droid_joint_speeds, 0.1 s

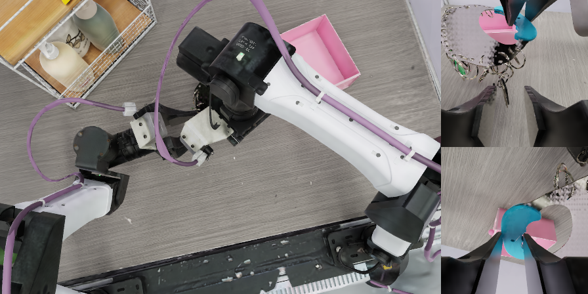R joints 40 117 113 -88 1 -79, 310 -94 169, -1 -3 -100, 87 50 -3, 28. L joints -23 110 36 75 59 -1, 310 16 132, 14 -99 1, -99 -14 1, 33. Camera 141 5 764, 18 -4 -98, -22 -98 0

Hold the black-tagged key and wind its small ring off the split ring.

[0.00, 0.00, 0.00, 0.00, 0.00, 0.00, 1.00, 0.01, 0.01, 0.00, 0.01, 0.00, 0.00, 0.61]
